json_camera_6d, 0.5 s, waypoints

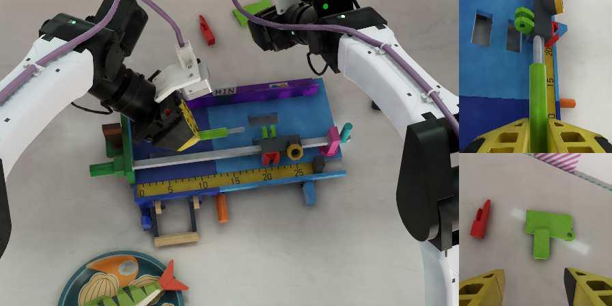R 70 -221 939, -38 -28 88, 86 -47 22, 43. L -55 -27 828, 69 46 56, 16 66 -73, 12. Camera 859, 4 -41 -91
{"right": {"position": [0.070, -0.221, 0.939], "rotation": [-0.355, -0.838, -0.416, 0.856, -0.469, 0.215], "gripper": 0.043}, "left": {"position": [-0.055, -0.027, 0.828], "rotation": [0.706, -0.597, -0.381, 0.163, 0.661, -0.733], "gripper": 0.012}}

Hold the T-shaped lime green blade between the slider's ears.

{"right": {"position": [0.073, -0.210, 0.975], "rotation": [-0.280, -0.878, -0.389, 0.899, -0.381, 0.214], "gripper": 0.044}, "left": {"position": [-0.060, -0.028, 0.845], "rotation": [0.730, -0.577, -0.368, 0.148, 0.658, -0.738], "gripper": 0.000}}
